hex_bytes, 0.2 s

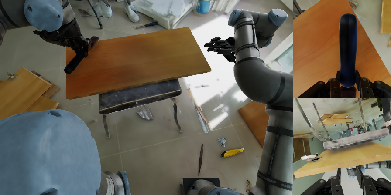R 321 558 571, -98 0 -17, 17 -22 -96, 36. L -276 497 465, 0 100 0, -95 0 31, 34. Camera 1027, 1 89 45, 100 -1 0

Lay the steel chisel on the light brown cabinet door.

8008008008008008009707746188337FF7FF8C6FFD
